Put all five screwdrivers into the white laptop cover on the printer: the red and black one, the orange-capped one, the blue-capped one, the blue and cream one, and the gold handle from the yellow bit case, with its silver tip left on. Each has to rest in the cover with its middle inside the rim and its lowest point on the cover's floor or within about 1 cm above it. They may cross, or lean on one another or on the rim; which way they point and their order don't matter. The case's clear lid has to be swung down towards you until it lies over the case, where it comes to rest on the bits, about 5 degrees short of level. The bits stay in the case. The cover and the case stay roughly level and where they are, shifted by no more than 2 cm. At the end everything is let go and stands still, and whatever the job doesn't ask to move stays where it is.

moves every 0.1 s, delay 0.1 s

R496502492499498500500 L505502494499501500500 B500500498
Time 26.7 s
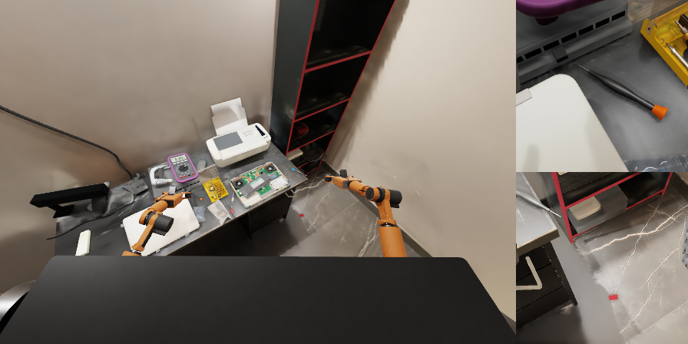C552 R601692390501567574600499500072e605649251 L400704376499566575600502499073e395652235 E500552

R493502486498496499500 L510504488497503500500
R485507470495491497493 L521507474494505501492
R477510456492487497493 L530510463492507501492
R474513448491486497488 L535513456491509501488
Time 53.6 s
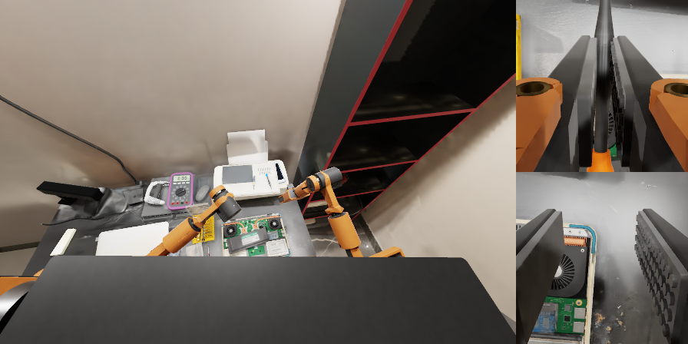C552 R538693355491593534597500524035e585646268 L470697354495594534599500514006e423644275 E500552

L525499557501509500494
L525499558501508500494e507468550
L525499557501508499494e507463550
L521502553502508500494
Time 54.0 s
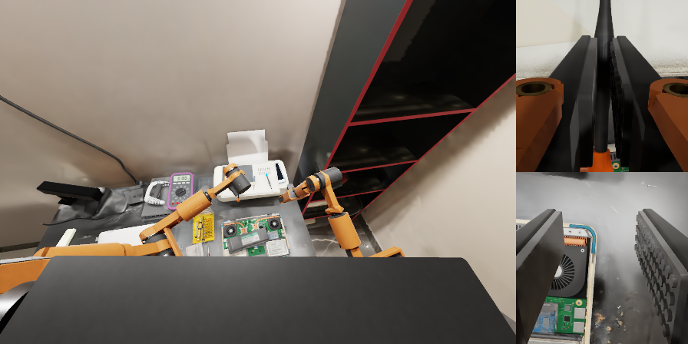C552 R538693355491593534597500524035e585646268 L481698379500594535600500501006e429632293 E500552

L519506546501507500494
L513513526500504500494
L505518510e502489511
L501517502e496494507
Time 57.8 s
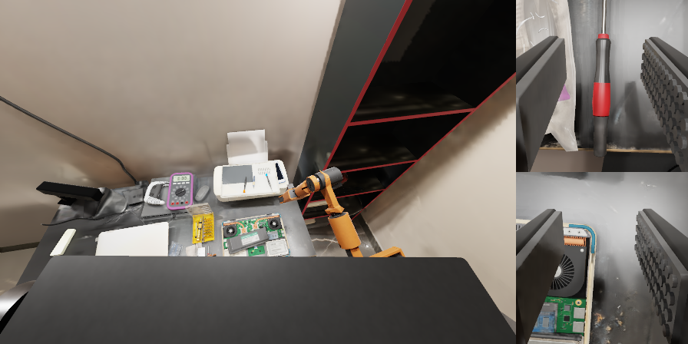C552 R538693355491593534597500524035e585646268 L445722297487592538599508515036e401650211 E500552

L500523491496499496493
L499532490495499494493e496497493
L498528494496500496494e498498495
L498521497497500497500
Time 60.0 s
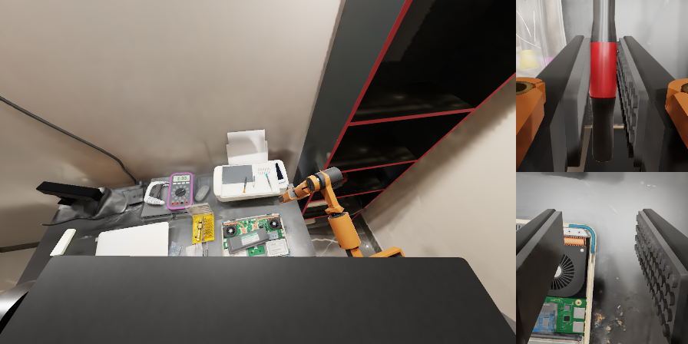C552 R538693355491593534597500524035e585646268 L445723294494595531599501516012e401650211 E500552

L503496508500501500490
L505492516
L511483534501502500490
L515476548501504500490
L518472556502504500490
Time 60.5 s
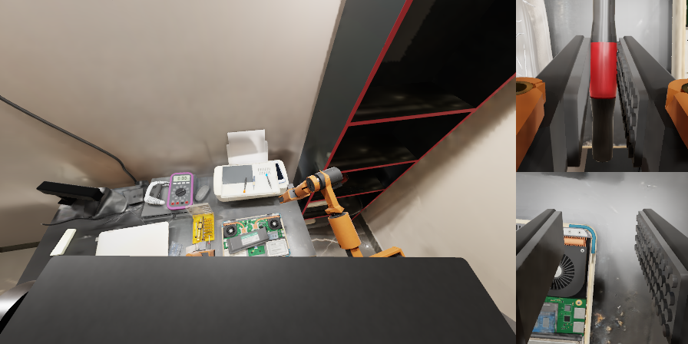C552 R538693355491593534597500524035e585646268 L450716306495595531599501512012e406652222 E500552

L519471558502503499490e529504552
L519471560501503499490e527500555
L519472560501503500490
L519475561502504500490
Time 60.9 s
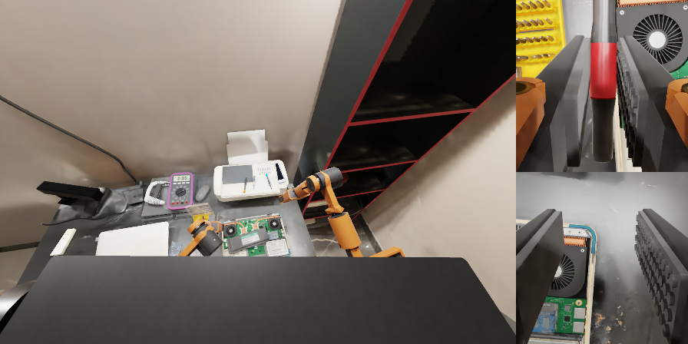C552 R538693355491593534597500524035e585646268 L459703334497594533600501505012e418651248 E500552

L519478561502504499490
L519483563502503499490
L520487564502503500490e505478563
L520493564501504500490e501474562
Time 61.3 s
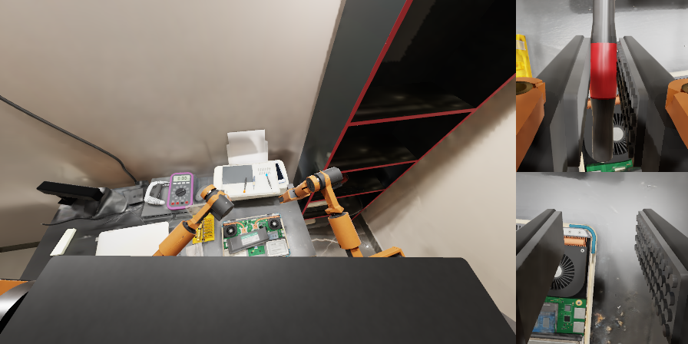C552 R538693355491593534597500524035e585646268 L466698357499594534600500501012e423645269 E500552

L518498565501505500490
L518502560502504499490
L518504557502503499490
L511513535e502477532
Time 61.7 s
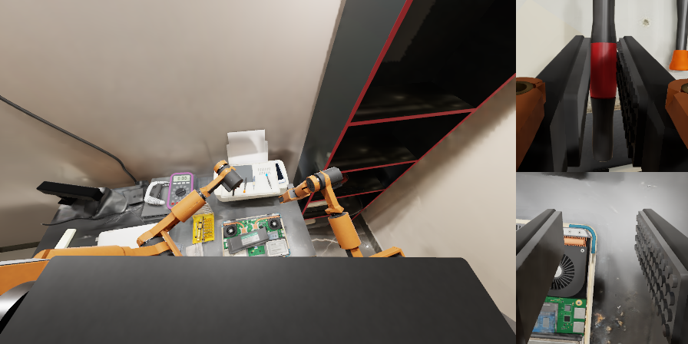C552 R538693355491593534597500524035e585646267 L474700383502593536600500494012e426635289 E500552

L505520516e494488518
L500520505
L500512501
L500505500500500500517
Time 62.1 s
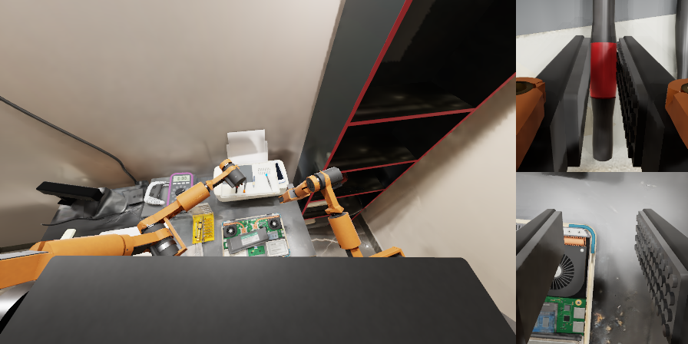C552 R538693355491593534597500524035e585646268 L475707387502593536600500494012e425630296 E500552

L500501500500500500517e492496507
L500500500500500500515e492496507
hold
hold
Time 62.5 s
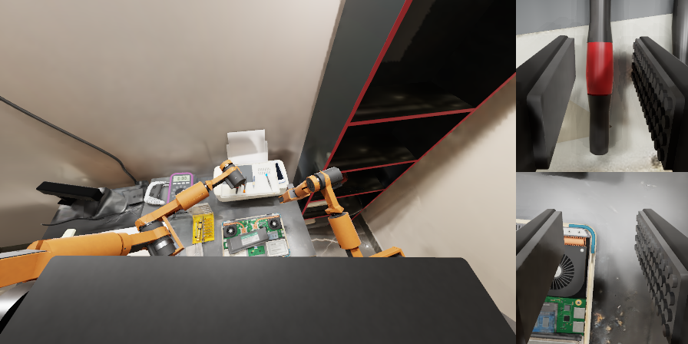C552 R538693355491593534597500524035e585646268 L475707387502593536600500494027e424630297 E500552

hold
hold
hold
L500492500
L500483499500499499500
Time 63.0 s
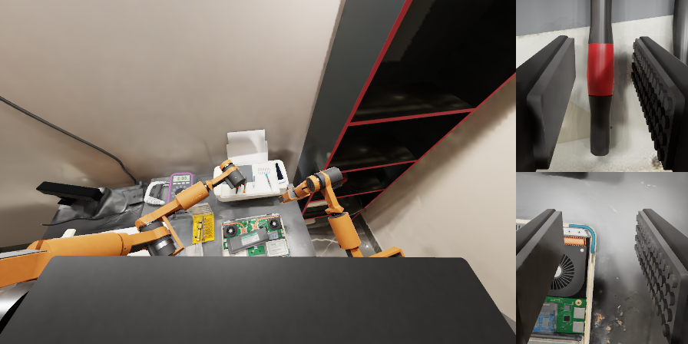C552 R538693355491593534597500524035e585646267 L475706387502593536600500494027e422631296 E500552

L494481479500498497500
L488483459500498496500e468523476
L482493446499498496500e463527466
L478498442499498496500
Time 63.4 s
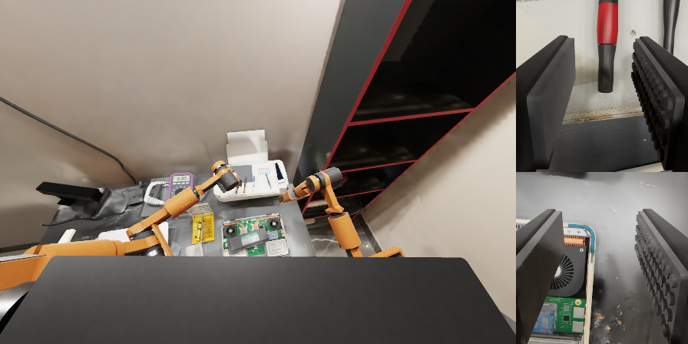C552 R538693355491593534597500524035e585646268 L471697373507593537600494497027e413637287 E500552

L472502443500498496505
L468505445500498496505
L461511450499497496505
L456515456499497496500
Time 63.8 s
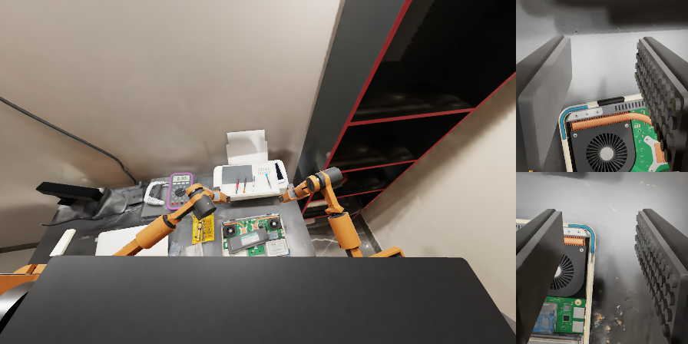C552 R538693355491593534597500524035e585646268 L457699350511592537599488501031e396646267 E500552

L450520465499498496500e455504447
L446523472500498496500e454497449
L446524477500497496505
L446525479499498496505
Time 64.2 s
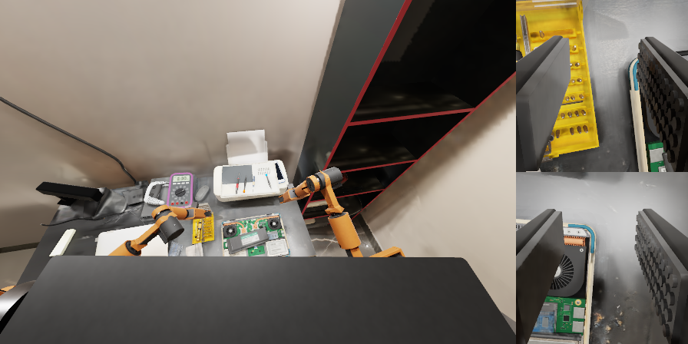C552 R538693355491593534597500524035e585646268 L435709337516591537598481505033e377646247 E500552

L457523483499498497500
L468522486498498498500
L485519492497500498500
L497515497497501499500
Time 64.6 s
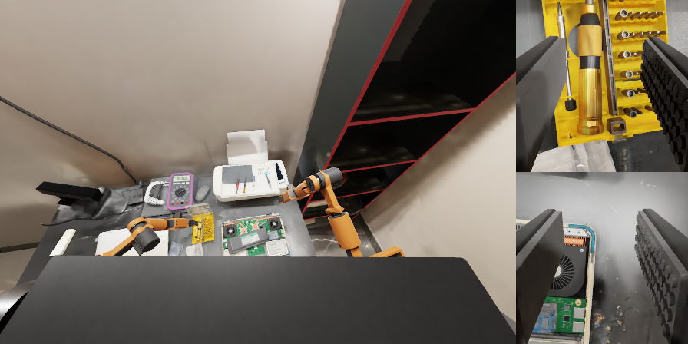C552 R538693355491593534597500524035e585646268 L421718332519592535597477507035e365641238 E500552

L501507500
hold
hold
hold
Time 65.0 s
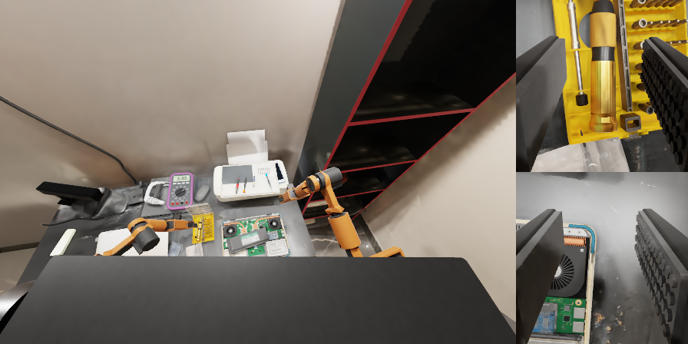C552 R538693355491593534597500524035e585646268 L421720332519592534597477507035e364641240 E500552

L502506499496501500500
L504512497492501500500
L506521498487502499491
L508530497481504498491
L507523501485502499493
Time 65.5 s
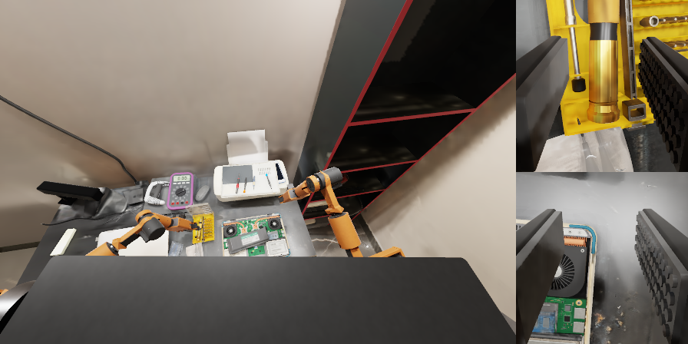C552 R538693355491593534597500524035e585646267 L424730330522597513597477507026e366641250 E500552

L506516503490501499500
L505513502495501499500
L503511502
L502506500500500500473
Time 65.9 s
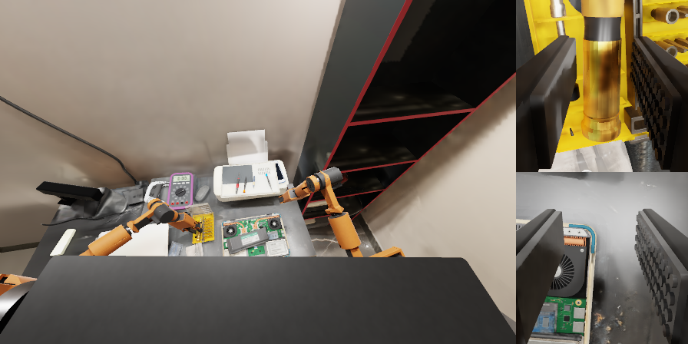C552 R538693355491593534597500524035e585646268 L426736330522597504597477509026e370640260 E500552

L501501500500500500473
L500500500500500500482
L500500500500500500482
L500500500500500500482
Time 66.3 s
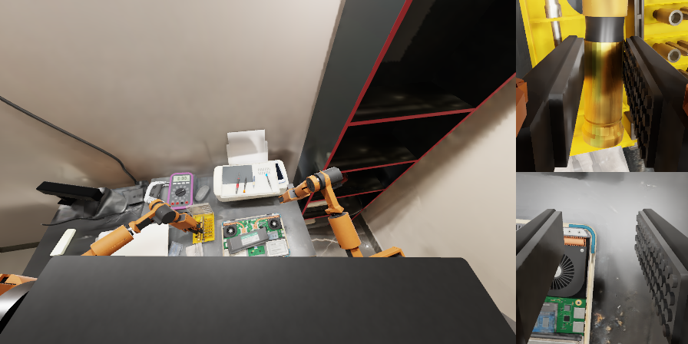C552 R538693355491593534597500524035e585646268 L426736331523597504597477509018e369640260 E500552

hold
L498492498
L496483497
L495476486
L494470476
L495479479
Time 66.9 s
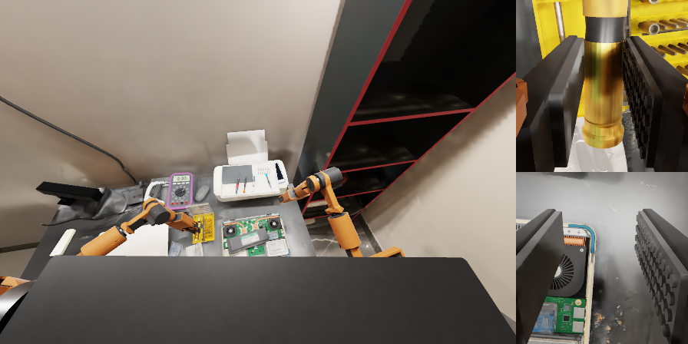C552 R538693355491593534597500524035e585646268 L425725325523597505597477508018e366639257 E500552

L497487486
L498494493
L499499498
hold
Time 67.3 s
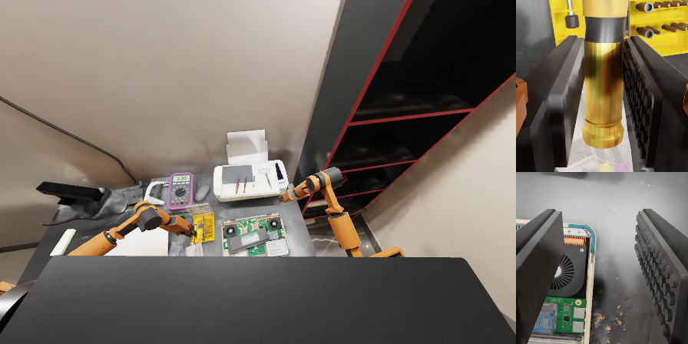C552 R538693355491593534597500524035e585646268 L424722322523597505597477508018e363638254 E500552

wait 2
L507495500
L514490499500501501490
L530479498501502503490
L542469499501502504490
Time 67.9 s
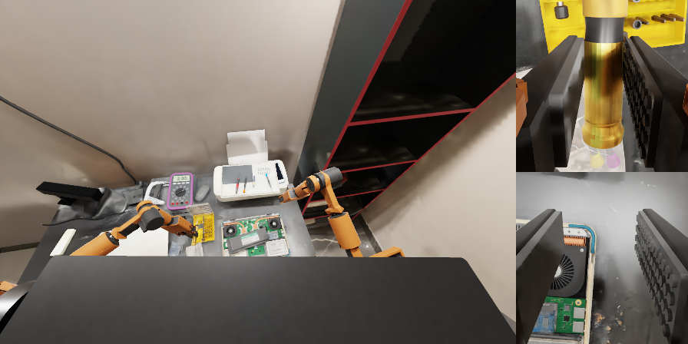C552 R538693355491593534597500524035e585646268 L430718320520598504598480508018e368640257 E500552

L548465507501503503490
L549464515501503504490
L545469531502503504490
L540474544502503503490
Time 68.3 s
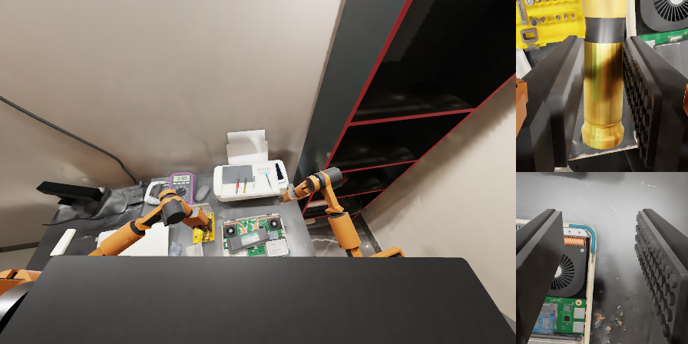C552 R538693355491593534597500524035e585646268 L451703327515599505599485503018e384641272 E500552

L529481554501503504490
L520488560501503504490
L514493563502502504490
L510496563502502504490
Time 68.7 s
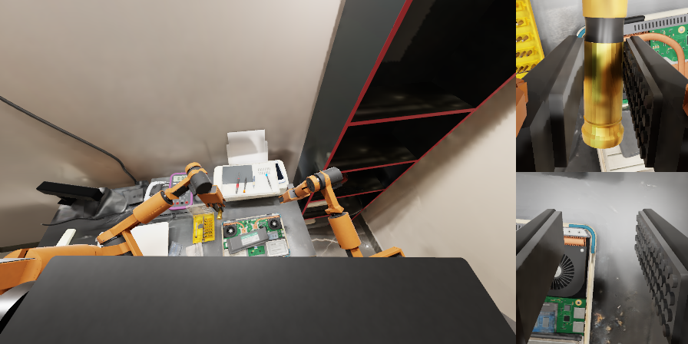C552 R538693355491594534597500524035e585646268 L459699351508600506600492499018e400633293 E500552

L509496564501503504490
L509496564501503504490
L509499558502502503490e538461535
L509501554502501503490
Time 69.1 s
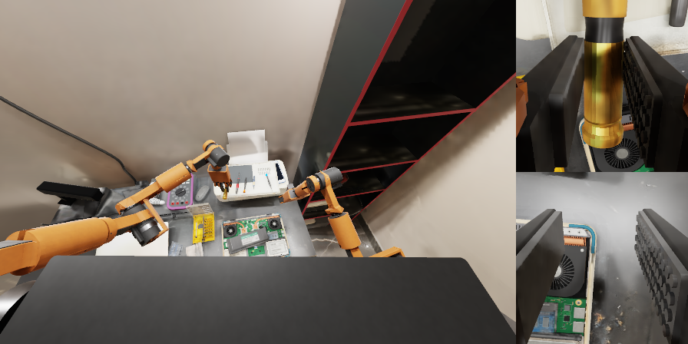C552 R538693355491594534597500524035e585646267 L463698378502600507600498494018e414619309 E500552

L506511533
L505518514
L501518503
L500511501
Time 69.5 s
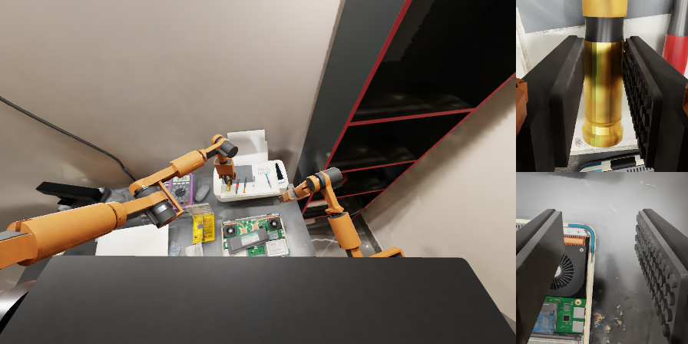C552 R538693355491594534597500524035e585646267 L464705387500600508600500494018e424610315 E500552

L501505500500501500517
L500501500500501500517
L500500500500500500515e496496503
Le497496503
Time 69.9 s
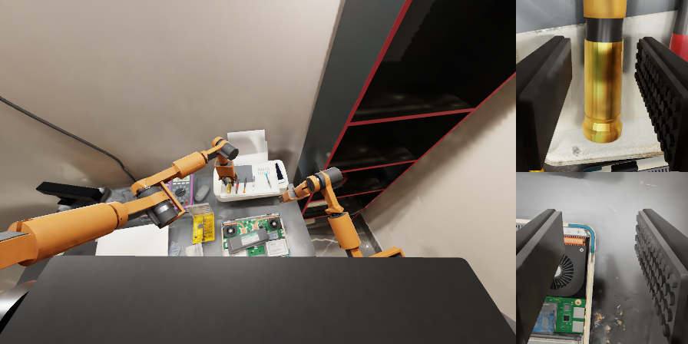C552 R538693355491594534597500524035e585646267 L465706387501600508600500493033e425609315 E500552

hold
hold
hold
hold
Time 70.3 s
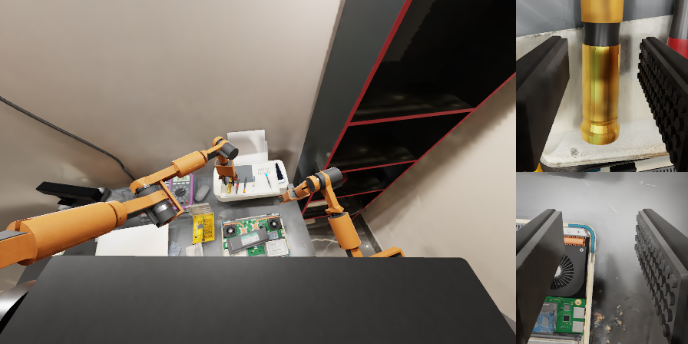C552 R538693355491594534597500524035e585646267 L465706387501600508600500493033e424609315 E500552

hold
hold
hold
L500492500501499500500
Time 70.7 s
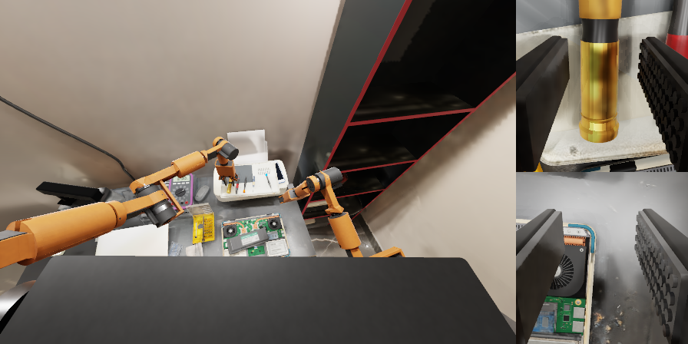C552 R538693355491594534597500524035e585646267 L465706387501600508600500493033e422610315 E500552

L500485500502498500500
L483482490504496500495
L468480481505493501495
L453490471505493502486
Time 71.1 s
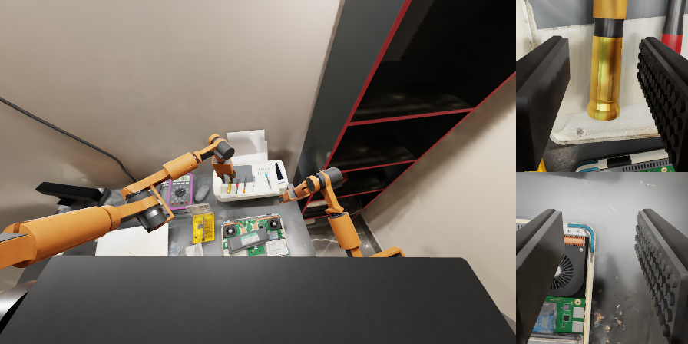C552 R538693355491594534597500524035e585646268 L458697384500599514600500501029e411616310 E500552

L451493467507493500489
L449495464506492501485
L451493464506492501492
L454496466506493501486
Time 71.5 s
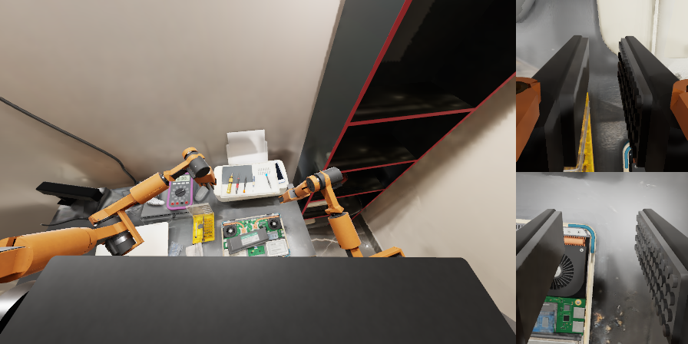C552 R538693355491593534597500524035e585646268 L438693370498597524599499513008e389628295 E500552

L457500467506493501491e465519456
L474514479503496500500e482515466
L489530490
L497524497
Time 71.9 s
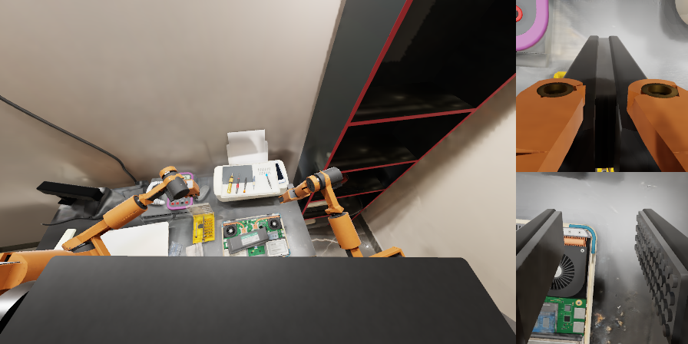C552 R538693355491593534597500524035e585646268 L426699360496596529598499519000e378634282 E500552

L500515499
L500507500
hold
hold
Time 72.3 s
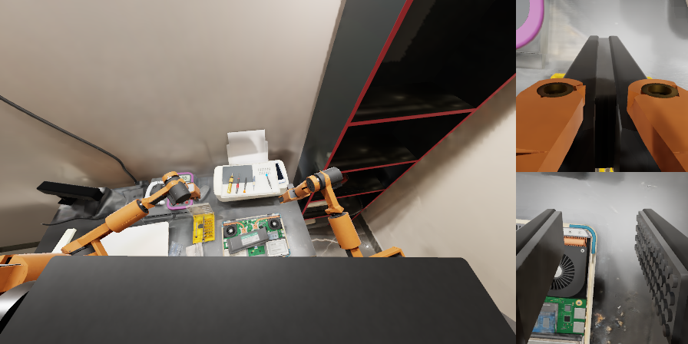C552 R538693355491593534597500524035e585646268 L426702361495596529598499519000e378636280 E500552

hold
L501500493
L503501487
L504503481
L504503477
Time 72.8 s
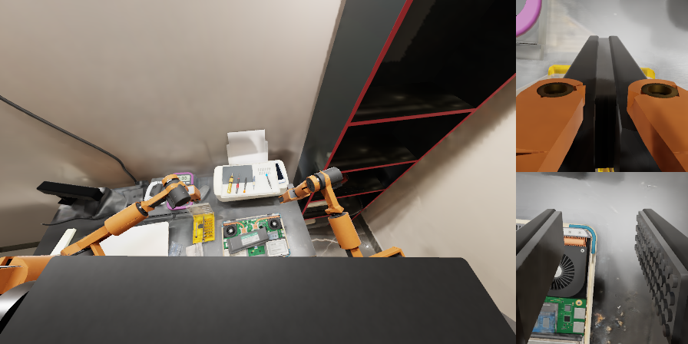C552 R538693355491593534597500524035e585646268 L427703356496596529598499519000e378637277 E500552

L505505472
L506507468
L505512468
L505516469e504513470
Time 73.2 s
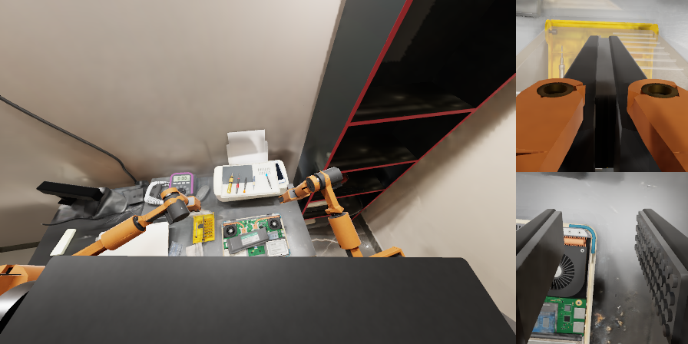C552 R538693355491593534597500524035e585646268 L429707342495596529598499519000e377642267 E500552

L505519471e507513469
L506522473
L505525477
L504528480
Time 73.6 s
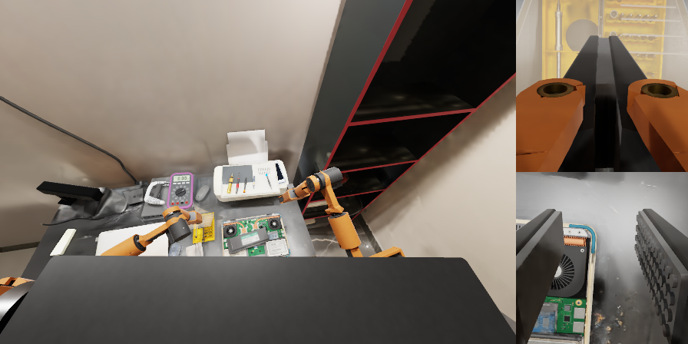C552 R538693355491593534597500524035e585646268 L431715332495596529598499519000e378645257 E500552

L502527484
L502525488e509507479
L501519493e510506483
L501513495
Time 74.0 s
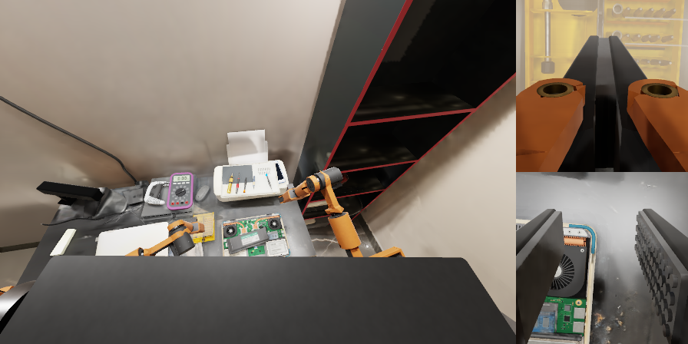C552 R538693355491593534597500524035e585646268 L433726326495596528598499519000e380647250 E500552

L500507497
hold
hold
hold
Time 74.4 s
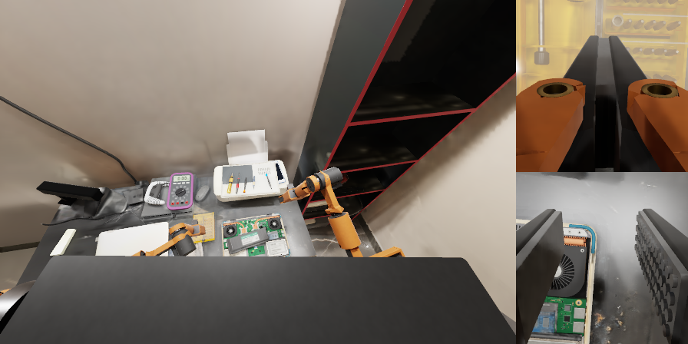C552 R538693355491593534597500524035e585646268 L432727326495596529598499519000e381648249 E500552

L500493500
L500486500
L501474497500500500514
L502463494500500500509
L502466490501500500529e506503492
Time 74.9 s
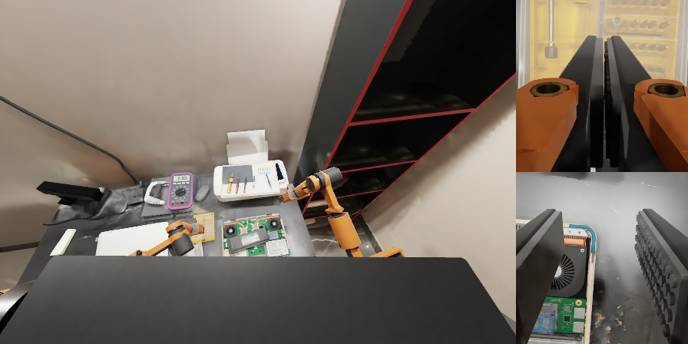C552 R538693355491593534597500524035e585646268 L433717324495596528598499520008e381648248 E500552

L503472486500500500522e509505488
L502482488500500500522
L501490493500500500510
L501495497500500500505
